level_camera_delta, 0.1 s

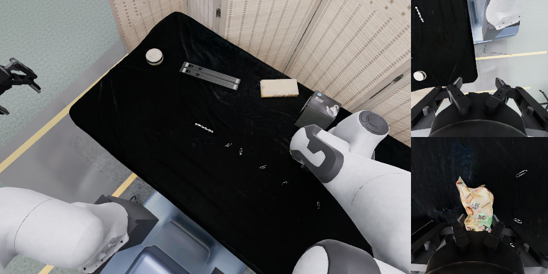R 386 786 211, 0 100 0, -65 0 -76, 68. L -485 507 298, 0 100 -1, -70 0 -71, 85. Camera 821, 0 93 36, 100 0 0

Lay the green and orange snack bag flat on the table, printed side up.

R499498500500500500497 L500500500
